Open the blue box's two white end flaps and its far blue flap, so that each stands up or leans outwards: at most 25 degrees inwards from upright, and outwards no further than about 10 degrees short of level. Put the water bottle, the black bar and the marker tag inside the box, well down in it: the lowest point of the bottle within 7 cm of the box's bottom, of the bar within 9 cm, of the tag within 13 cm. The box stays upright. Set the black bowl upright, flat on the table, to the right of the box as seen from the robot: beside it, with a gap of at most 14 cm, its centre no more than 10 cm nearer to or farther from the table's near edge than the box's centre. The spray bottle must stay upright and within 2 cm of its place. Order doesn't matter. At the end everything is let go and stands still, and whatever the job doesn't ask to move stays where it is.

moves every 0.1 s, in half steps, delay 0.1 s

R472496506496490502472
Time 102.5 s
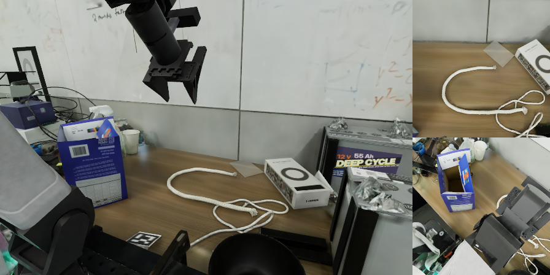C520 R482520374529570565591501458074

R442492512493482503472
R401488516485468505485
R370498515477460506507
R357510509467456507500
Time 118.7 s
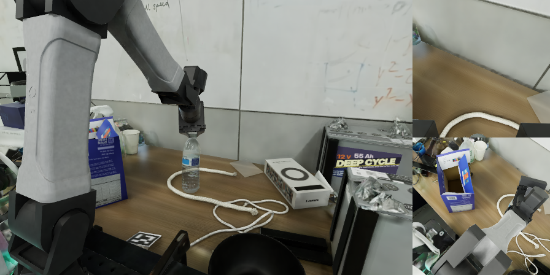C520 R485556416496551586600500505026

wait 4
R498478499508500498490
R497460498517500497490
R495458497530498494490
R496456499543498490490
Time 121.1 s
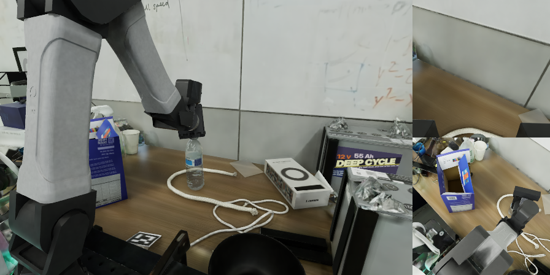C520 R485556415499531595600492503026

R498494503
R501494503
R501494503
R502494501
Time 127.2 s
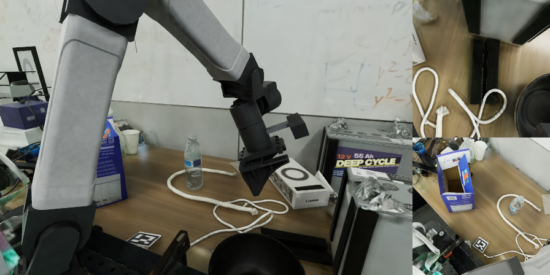C520 R526570354539591488474498403045

hold
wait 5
R517518497498500496500
R532534495497500493500
R555558493496500488500
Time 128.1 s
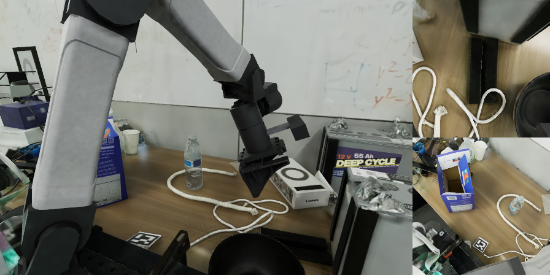C520 R526572353537592486473496404045

R575570492498498482500
R588574493497498476500
R594574492497498472500
R585572494496496473500
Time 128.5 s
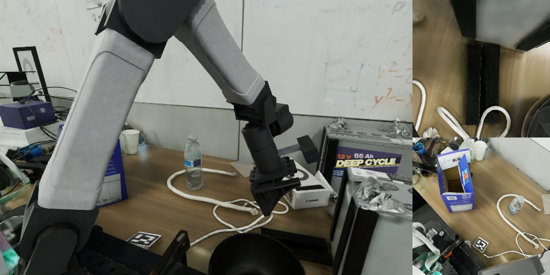C520 R535586351539591485472496404045

R579568497496496473500
R565560500497496476500
R557552501497498479500
R546526504500498481500
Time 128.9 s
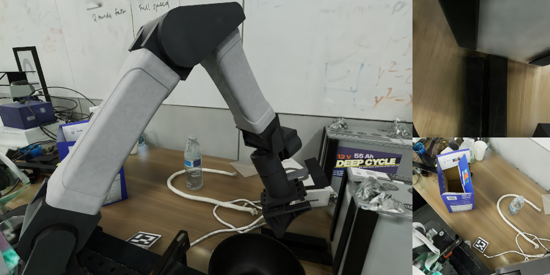C520 R541599350543589484473495404045

R538504504499498483500
R534488506499498483500
R528486504500500486500
R525488502499500487500
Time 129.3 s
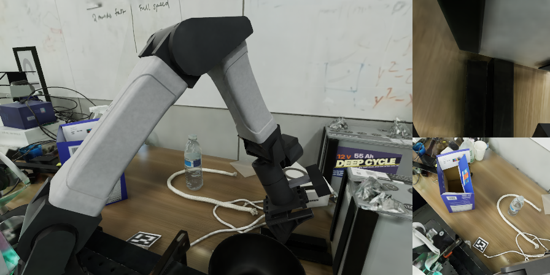C520 R543601350545588485474497404045

R523488501498500489500
R519490500498500489500
R514490500498500492500
R507494500
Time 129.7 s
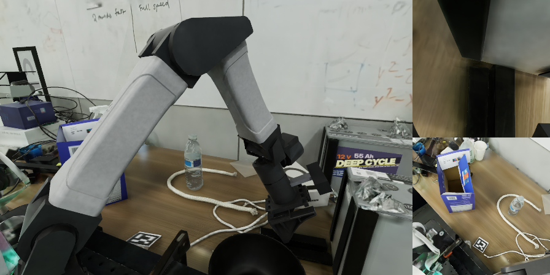C520 R546600350549586484473497404045

R502496501
hold
R497498501
R496498499
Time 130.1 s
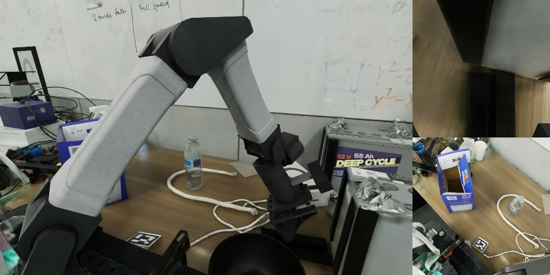C520 R547600350550585484473497404045

R496498499
R496498499
R496498499
R496498499
R496498499
R496498499
R496498499
R496500499
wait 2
R501496503
R501496503
R501502503
R501508503
R501512503
R501518503
R501524503
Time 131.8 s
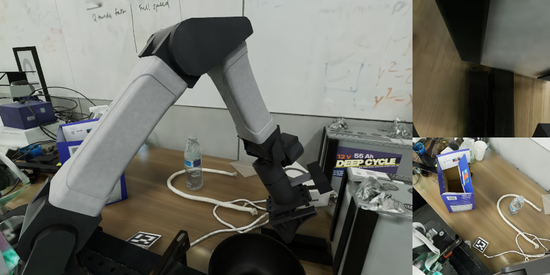C520 R546600350550585484473497404045

R501528503
R498528499
R497528498
R495530497
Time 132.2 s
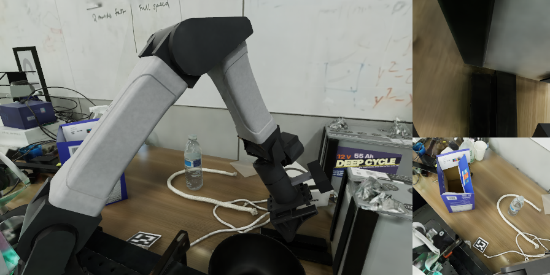C520 R547600350552584484473499404045

R492530497
R492530497
R493530496
R492530494
R492524494
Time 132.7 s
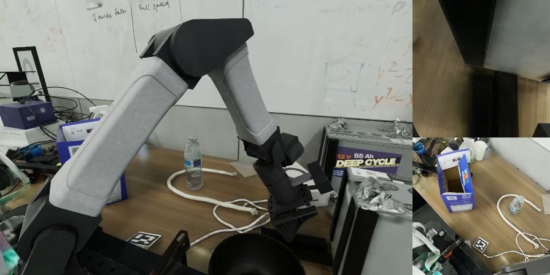C520 R547602350551584484473498404045

R494512498
R500500500
hold
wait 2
R499500502500500500460
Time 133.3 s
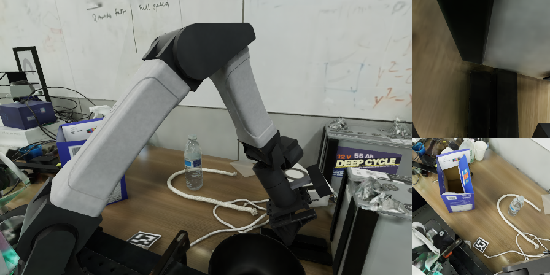C520 R547602350551585484473498404045

R499500502500500500460
R499500504502500501468
R499500502500500500478
R499500502500500500478
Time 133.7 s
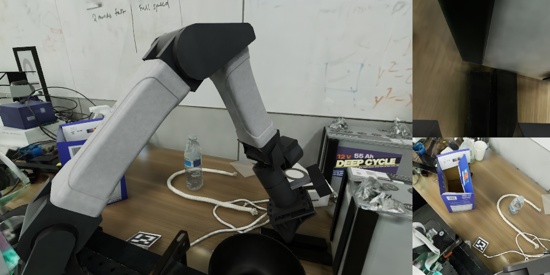C520 R547602350551584484474497404023

R499500502500500500478
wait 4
R489498502
R477496506
R474476507499500494490
R470456509498500489490
R472420513496500481490
R489384517495500471490
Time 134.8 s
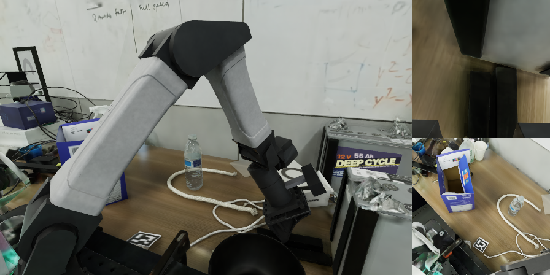C520 R543602350552584482474496403023

R497348522497492465490
R499326523499486461490
R476330518501474469490
R455348514499462480490
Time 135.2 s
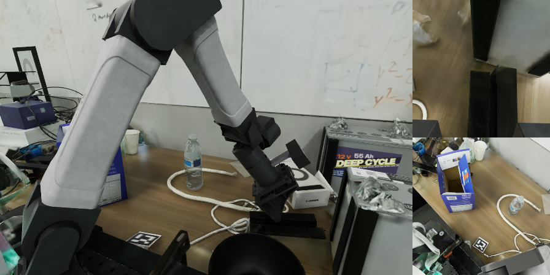C520 R539583354564576487482499402023

R438368510498454489490
R428382510498448496490
R418392515496444502490
R412398516497440505490
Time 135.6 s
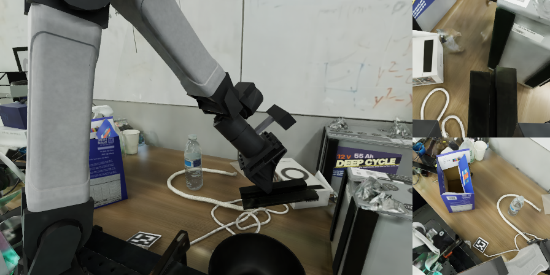C520 R532568355569573500500499400023

R404404518496440507490
R396410515496440507490
R389420513494440508490
R381426510494440508490
